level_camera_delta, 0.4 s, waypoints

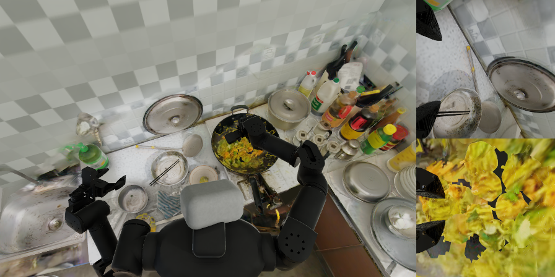R 248 1116 615, 23 96 14, -38 -4 92, 33. L -445 1057 417, 30 58 76, 93 -1 -36, 92. Camera 1290, 0 87 50, 100 0 0

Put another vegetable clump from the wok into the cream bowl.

R435410461502493507499
